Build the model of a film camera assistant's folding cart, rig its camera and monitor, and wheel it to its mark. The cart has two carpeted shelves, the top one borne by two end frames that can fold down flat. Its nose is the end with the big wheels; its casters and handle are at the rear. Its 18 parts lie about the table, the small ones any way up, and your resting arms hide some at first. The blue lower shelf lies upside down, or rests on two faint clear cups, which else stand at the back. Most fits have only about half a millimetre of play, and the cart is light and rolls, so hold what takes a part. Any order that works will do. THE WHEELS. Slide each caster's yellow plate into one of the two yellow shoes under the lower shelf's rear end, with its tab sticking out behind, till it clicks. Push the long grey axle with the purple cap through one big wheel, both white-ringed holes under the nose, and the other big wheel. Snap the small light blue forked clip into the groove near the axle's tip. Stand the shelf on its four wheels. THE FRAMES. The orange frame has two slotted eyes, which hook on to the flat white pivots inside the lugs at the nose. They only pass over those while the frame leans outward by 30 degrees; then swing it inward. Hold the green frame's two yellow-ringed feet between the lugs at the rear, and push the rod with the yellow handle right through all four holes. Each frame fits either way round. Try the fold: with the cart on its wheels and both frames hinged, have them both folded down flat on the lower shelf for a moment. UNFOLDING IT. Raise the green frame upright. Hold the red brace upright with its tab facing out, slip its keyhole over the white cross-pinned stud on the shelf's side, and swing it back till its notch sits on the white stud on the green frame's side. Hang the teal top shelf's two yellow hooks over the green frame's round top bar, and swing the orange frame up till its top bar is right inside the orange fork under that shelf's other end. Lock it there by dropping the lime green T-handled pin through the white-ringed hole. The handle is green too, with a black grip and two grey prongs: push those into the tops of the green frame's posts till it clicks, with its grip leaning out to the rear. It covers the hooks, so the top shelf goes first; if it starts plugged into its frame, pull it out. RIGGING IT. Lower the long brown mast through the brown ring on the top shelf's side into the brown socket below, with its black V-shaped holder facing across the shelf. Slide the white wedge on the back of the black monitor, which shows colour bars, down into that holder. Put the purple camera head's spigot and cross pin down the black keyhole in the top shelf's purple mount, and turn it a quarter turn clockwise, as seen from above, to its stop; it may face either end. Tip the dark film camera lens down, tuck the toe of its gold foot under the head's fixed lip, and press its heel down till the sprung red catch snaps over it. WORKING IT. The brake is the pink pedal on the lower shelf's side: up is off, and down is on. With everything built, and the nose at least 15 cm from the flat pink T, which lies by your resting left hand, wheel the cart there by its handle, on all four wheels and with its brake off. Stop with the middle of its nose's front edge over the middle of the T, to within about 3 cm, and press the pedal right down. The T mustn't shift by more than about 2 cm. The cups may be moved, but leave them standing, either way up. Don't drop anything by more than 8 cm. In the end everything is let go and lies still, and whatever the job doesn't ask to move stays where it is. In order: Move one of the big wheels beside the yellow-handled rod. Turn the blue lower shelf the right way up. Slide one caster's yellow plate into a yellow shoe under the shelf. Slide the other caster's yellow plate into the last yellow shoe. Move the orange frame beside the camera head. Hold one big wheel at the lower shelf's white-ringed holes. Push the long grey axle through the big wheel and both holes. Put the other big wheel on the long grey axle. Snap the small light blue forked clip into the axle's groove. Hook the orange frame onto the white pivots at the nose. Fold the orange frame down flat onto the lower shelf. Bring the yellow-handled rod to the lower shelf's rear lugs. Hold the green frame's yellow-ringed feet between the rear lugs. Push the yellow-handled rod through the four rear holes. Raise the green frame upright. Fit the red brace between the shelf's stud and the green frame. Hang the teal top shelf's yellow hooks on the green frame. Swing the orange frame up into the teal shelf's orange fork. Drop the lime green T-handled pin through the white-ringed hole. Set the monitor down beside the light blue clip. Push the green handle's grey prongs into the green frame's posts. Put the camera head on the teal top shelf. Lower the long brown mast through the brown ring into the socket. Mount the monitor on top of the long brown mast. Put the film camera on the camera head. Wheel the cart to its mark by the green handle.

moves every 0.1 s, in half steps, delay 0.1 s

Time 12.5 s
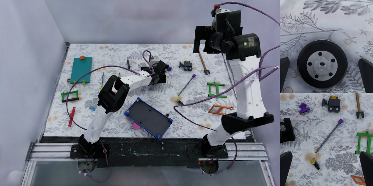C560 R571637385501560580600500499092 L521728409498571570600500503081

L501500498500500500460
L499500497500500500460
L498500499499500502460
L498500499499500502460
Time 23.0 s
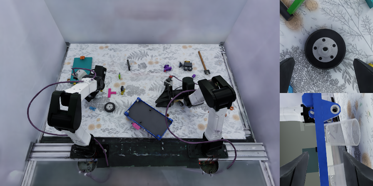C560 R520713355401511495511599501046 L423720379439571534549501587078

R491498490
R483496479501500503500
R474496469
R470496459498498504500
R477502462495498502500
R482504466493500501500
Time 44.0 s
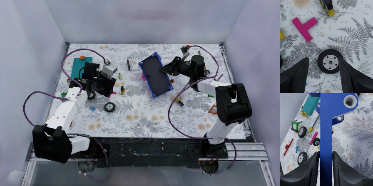C560 R527686397419514558550567554018 L460697370535577554583501444039

R482444501553494464490 L500504496
R481450503551496463490 L501504494
R481458503551496463490 L501504494
R483460504551496463490 L502502494
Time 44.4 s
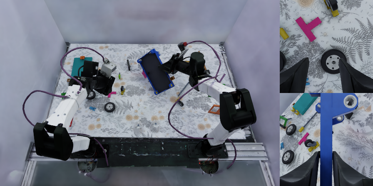C560 R525680396420514558557545568018 L460697370535577553583501444039

R484464502551496463490 L502502496
R483464504553496462490 L502502496
R483466504555494463490
R481468503555494463490
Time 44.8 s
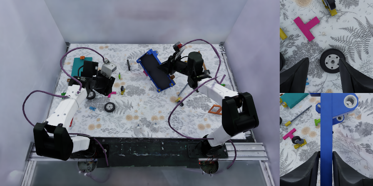C560 R523679394420515559561520577018 L460697370536577552582500443039

R483474504555494463490
R482480501555496463490
R483488499555496463490
R484500497553496462490
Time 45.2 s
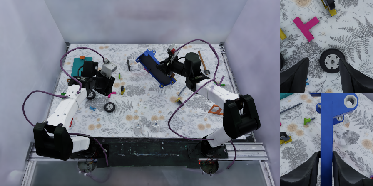C560 R520677393421514559559492581018 L460697370537577552582500443039

R485514495554496460490
R484518497554496460490
R483518499558496462490
R482514501559496465490
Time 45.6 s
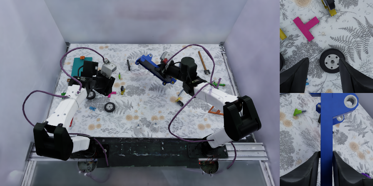C560 R518683391421518559552467579018 L460697370537577552582500443039

R482516501561496465490
R481520503561496465490
R479528504562496463490
R478536506560496463490
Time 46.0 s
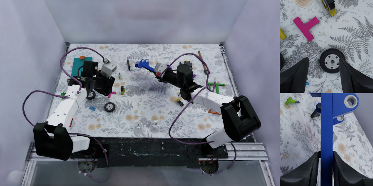C560 R516688389422517560542442570018 L460697370537577552582500443039

R478546506558496462490
R479550504558496462490
R478552501559496465490
R476550500558498466490
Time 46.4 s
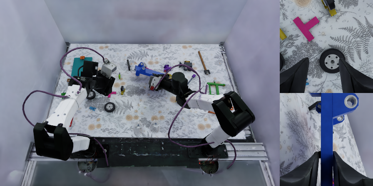C560 R514699387423519561526423558018 L460697370537577552582500443039

R480530502550498476490
R482518505546500480490
R486504507542500488490
R486504507538500488490
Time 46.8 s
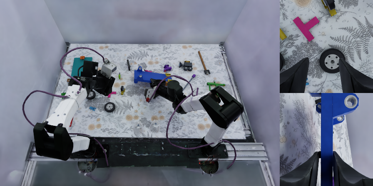C560 R512707387424519563515412545018 L460697370536577552582500443039

R487512501531500489490
R487510501526500491490
R489506500525500493490
R489508500522500494490
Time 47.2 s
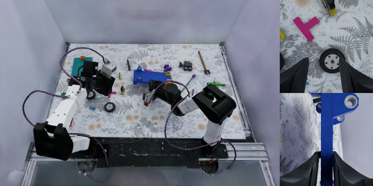C560 R511710387425517564510408537018 L460697370536577552582500443039

R491510500520500494490
R490510498520500494490
R490508498518500493490
R492502499515500496490
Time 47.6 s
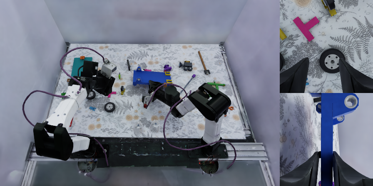C560 R511713387425516565508406532018 L460697370536577552582500443039

R492498499512500497490
R494496499512500498490
R494498499510500498490
R494500499510500498490
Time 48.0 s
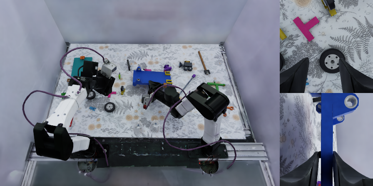C560 R511712387426515565507405530018 L460697370536577552582500443039

R494502499508498497490
R494502498507498499490
hold
R498496499
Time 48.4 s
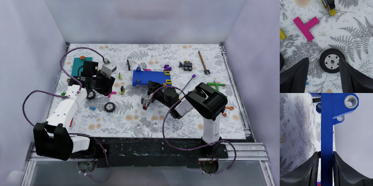C560 R510713387425514565506404528018 L460697370536577552582500443039

hold
hold
hold
R500504500
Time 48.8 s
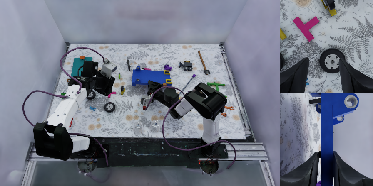C560 R510712387425512565507404526018 L460697370536577552582500443039

R500504500
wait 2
R500504500
R500512500499500497490
R499520497
R500528496501500494490
R498528495503500493490
R498522495505498493490
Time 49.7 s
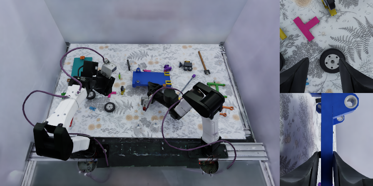C560 R510717386425516564503404528018 L460697370536577552582500443039

R499518497507498494490
R501516498509500495490
R499516497509500495490
R499506497508500497514
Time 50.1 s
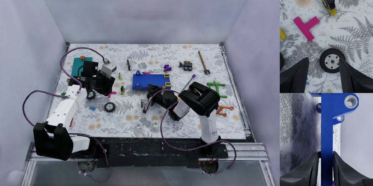C560 R510721385425518564500404527018 L460697370536577552582500443039

R499502497504500500507
R501500498501500498506
R501504498
R502508496
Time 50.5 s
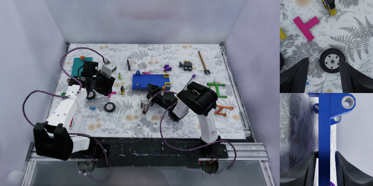C560 R509720386425515565500403523025 L460697370536577552582500443039

R502510496
R502510496
R502512496498500495511
R502514496499500493511
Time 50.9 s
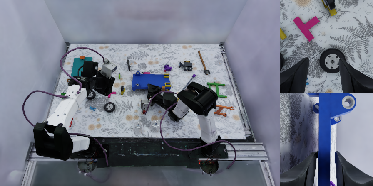C560 R510721385425516565500403524027 L460697370536577552582500443039

R502516496498500490509
R502518496498500488500
R502522496497500486500
R503520497498500484500
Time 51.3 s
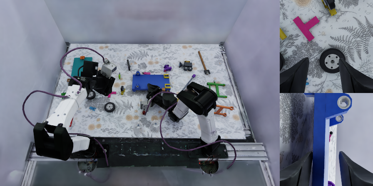C560 R509722385425518564496403523036 L460697370536577552582500443039

R503520497498500484500
R503518497498500484500
R503514499499500487500
R503510499499500487500
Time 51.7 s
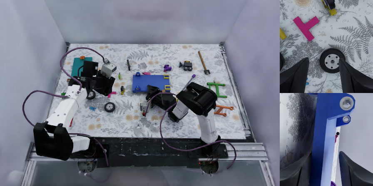C560 R510725384426523563489403523036 L460697370536577552582500443039

R503508499501500487500
R503508499501500487500
R503504499501500487500
R500504500501500487500
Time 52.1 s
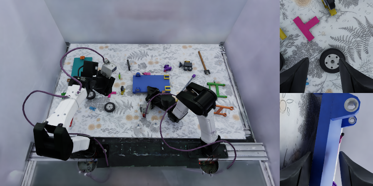C560 R510727383427527563484404523036 L460697370536577552582500443039

R502502501501500492500
R500500500501502494500
R501498503
hold
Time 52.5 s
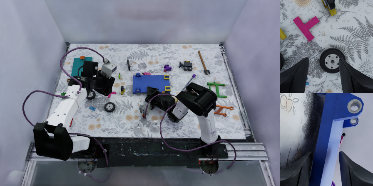C560 R510727383428529564481404521036 L460697370536577552582500443039

hold
hold
hold
hold
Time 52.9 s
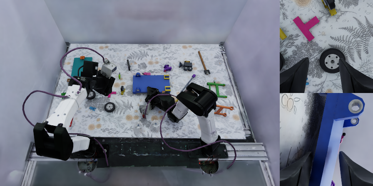C560 R510728383429530564480405522036 L460697370536577552582500443039

hold
hold
R497496503
R497496503
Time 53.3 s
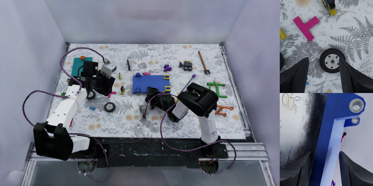C560 R510728383429530564479405523036 L460697370536577552582500443039

R497496503
R504492495499504502500
R514490487497508501500
R525486478497512503500
R532486470495516502500
R531498474493514501500
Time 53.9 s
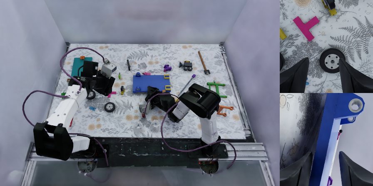C560 R512724382431530566480405522036 L460697370536577552582500443039

R532504477491514500500
R531506479491514500500
R534510476491514500500
R528508480493512501500
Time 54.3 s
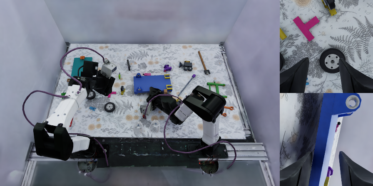C560 R515723379435531569481405525036 L460697370536577552582500443039

R526508481493510501500
R525508482493510501500
R526506481493510501500
R526506481493510501500
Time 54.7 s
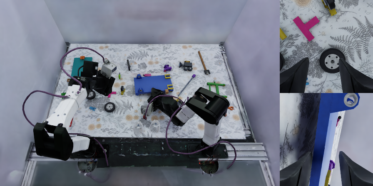C560 R517722378438532571483405527036 L460697370536577552582500443039

R521508483495508502500
R517512486496508500500
R514514488496506500500
R513516490496504500500
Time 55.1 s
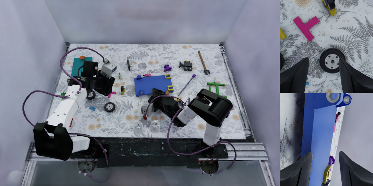C560 R518721377439531573484405527036 L460697370536577552582500443039

R513516490493502501500
R513516490493502501500
R510514491
R506508496
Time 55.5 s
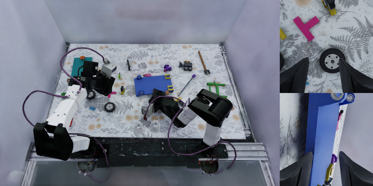C560 R519723376440533573484406529036 L460697370536577552582500443039

R503504499
hold
hold
R508486491 L489494495503494499500
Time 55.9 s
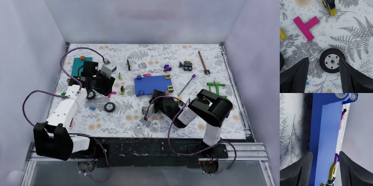C560 R520723375440534573484406530036 L460697370536577552582500443039

R517474481 L480488491504488500500
R498454475 L459472480507474499500
R474444474 L442456473512464497500
R443462482489506500500 L430448465513454495500
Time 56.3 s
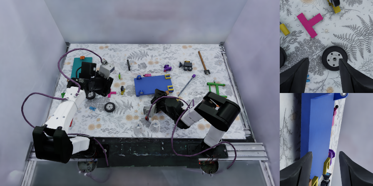C560 R520715372439530573487405528036 L456694369532575558586502449039

R423480497480514502500 L425454457511450494500
R439496511480518502500 L444472463502462494500
R460512511473526506500 L444478463501460494500
R483532508465530506500 L441478461501458494500
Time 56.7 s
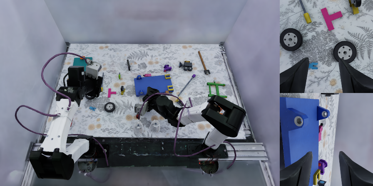C560 R508709371440530574494406533036 L446686365521569570595504468039

R491532507470526504500 L451482468500466496500
R486520507469526511500 L446472464504464495500
R485520504467530512500 L444470463505462493500
R481520505462534516500 L445472465503462493500
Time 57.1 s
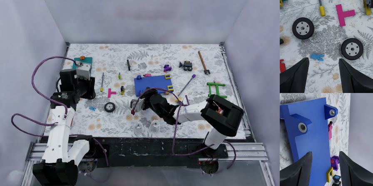C560 R507711372447537576505412546036 L437683361509566574599502486039

R477518503462536518500 L454470469505468493500
R482522501462540518500 L477476482502480494500
R487526501462542518500 L491482490502490496500
R487526499463544519500 L498482495501494498500
